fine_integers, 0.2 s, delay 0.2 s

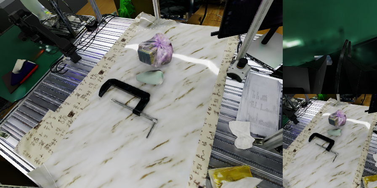R 558 84 -4, 27 -3 -96, 96 4 27, 29. Camera -968 161 686, 48 -28 -83, -71 -68 -18
55773,8400,-421,20168,20985,2532,2866

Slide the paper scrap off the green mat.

55044,8005,-284,20246,21332,2373,2730
